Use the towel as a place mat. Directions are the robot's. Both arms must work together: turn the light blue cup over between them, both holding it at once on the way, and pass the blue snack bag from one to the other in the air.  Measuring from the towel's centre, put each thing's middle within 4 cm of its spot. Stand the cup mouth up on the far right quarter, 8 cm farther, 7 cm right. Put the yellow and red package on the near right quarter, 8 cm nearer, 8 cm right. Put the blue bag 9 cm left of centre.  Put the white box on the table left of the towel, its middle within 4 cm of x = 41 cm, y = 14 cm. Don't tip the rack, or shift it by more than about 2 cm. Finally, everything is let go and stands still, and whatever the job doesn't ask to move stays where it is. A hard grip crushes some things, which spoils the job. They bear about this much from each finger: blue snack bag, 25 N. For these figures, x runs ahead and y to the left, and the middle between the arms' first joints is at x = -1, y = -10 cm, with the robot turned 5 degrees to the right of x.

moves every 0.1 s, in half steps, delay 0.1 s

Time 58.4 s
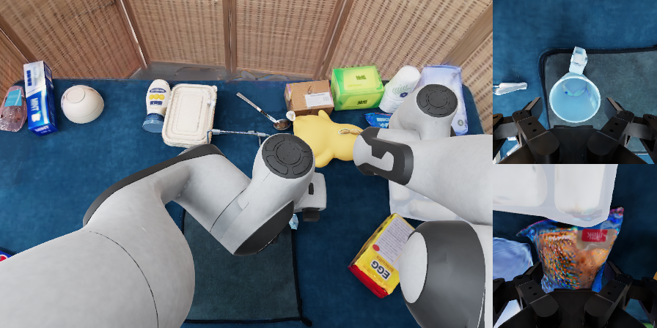C567 R601707352517596522402519495085e563579251 L511681294500600501497501400085e446550223

R486516501498500523500 L501476499
R483518501497500524500 L503478497
R485514502498500526500 L503480497
R492502503500498524500 L501482499
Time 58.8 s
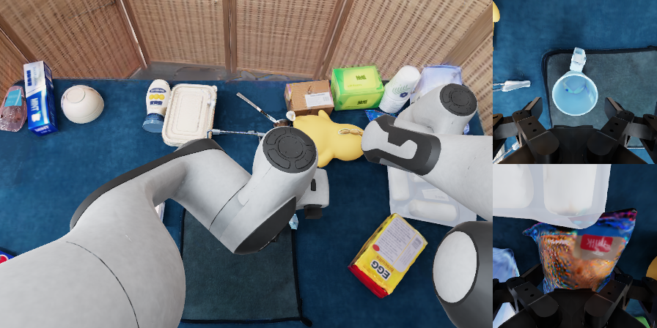C567 R599710352502598521400503496085e571580250 L511676294500600501497501400085e444549220

R496496502499498521500 L501482499
R499494501498500517500 L501486499
R499496501499500513500 L501490499
R499500501500500506500 L501496499
